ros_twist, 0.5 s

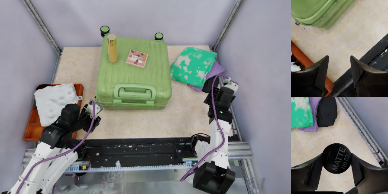R 234 -422 154, 68 -43 -59, -55 -84 -2, 61. L 149 223 139, 56 -44 -70, -71 -70 -12, 49. Camera -150 -17 956, 46 -3 -89, -3 -100 1

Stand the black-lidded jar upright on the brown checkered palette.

right_twist: {linear: {x: 0.063, y: 0.121, z: 0.182}, angular: {x: 0.00, y: -0.05, z: 0.23}}
right_gripper: {position: 0.051}
left_twist: {linear: {x: 0.000, y: 0.000, z: 0.000}, angular: {x: 0.00, y: 0.00, z: 0.00}}
left_gripper: {position: 0.050}
